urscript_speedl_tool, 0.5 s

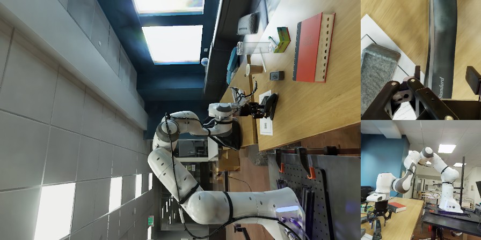R 1174 458 -359, -1 100 1, -62 -1 78, 66. Camera 499, 97 -5 -25, 5 100 0

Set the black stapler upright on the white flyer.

speedl(in_tool([-0.001, -0.001, 0.037, 0.00, 0.00, 0.00]), a=5)
rq_move(63)
